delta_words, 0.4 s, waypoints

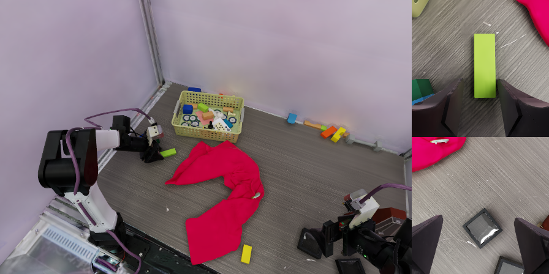R 329 624 153, -31 58 76, 93 1 37, 89. L -185 783 477, 78 57 27, 34 -2 -94, 44. Camera 803, 0 82 58, 100 0 0

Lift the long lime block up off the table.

R right 0 tipnear 1 L down 4 near 3 tipaway 0 close 1
